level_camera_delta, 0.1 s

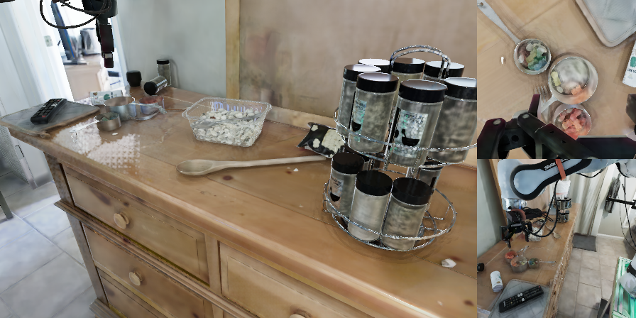R -342 186 851, -12 99 3, -40 -8 91, 87. Camera 340, -1 49 87, 100 2 0

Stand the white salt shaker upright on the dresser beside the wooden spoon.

R488509538499507508500
